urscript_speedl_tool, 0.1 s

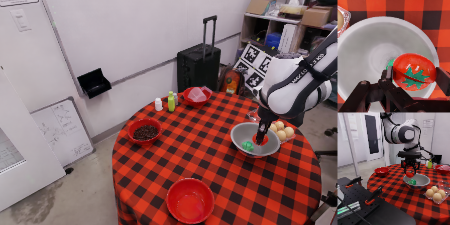R 330 588 562, -1 100 -1, -57 -1 -82, 59. Camera 709, -3 62 79, 100 5 0

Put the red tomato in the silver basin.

speedl(in_tool([0.019, -0.053, 0.054, 0.01, 0.02, -0.15]), a=5)
rq_move(195)
